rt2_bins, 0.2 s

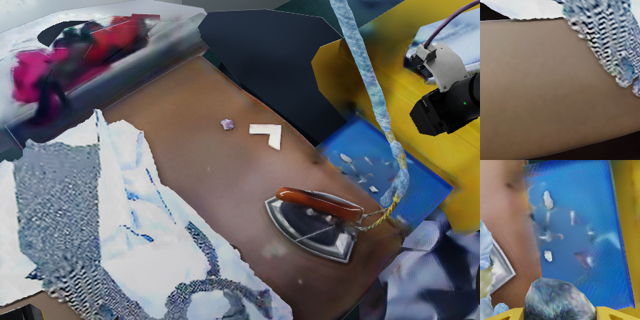R 400 -408 264, 48 3 -88, 16 -99 6, 27. L 272 277 306, 47 -1 -88, 0 -100 1, 93. Camera 76 50 805, 53 -21 -82, -36 -93 0

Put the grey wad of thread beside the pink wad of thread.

0 126 145 134 130 127 131 255 128 128 128 128 128 128 0
